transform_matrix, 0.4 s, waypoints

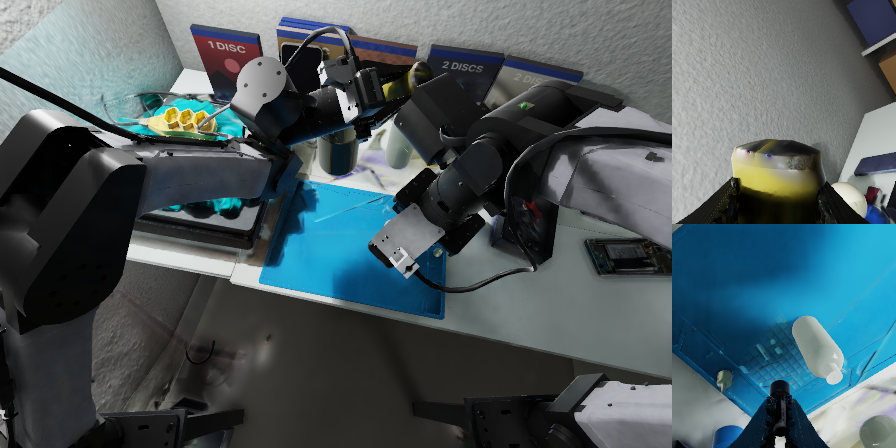R 262 -136 118, 15 9 -98, 73 66 17, 7. L 402 -120 264, 13 -96 26, -79 -26 -55, 30. Camera 48 -1 549, 47 -3 -88, -4 -100 2
right matrix: -0.666 0.731 0.149 0.262 0.745 0.660 0.093 -0.136 -0.030 0.173 -0.984 0.118; gripper: 0.007
left matrix: -0.595 -0.792 0.134 0.402 0.136 -0.263 -0.955 -0.120 0.792 -0.550 0.264 0.264; gripper: 0.030

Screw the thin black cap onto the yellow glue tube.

right matrix: -0.691 0.586 0.423 0.325 0.716 0.638 0.285 -0.138 -0.103 0.499 -0.860 0.294; gripper: 0.000
left matrix: -0.594 -0.793 0.133 0.402 0.136 -0.262 -0.955 -0.120 0.793 -0.550 0.264 0.264; gripper: 0.000
